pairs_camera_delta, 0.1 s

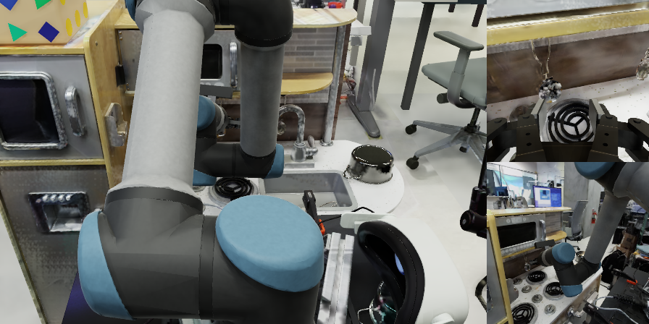R -59 -107 1206, 14 -1 99, 98 12 -14, 43. Camera 726, 1 -84 -55

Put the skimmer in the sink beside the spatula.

position x=-22 y=-36 z=+43 rotation rx=+20.8 ry=-0.4 rz=-5.1 grip=-1
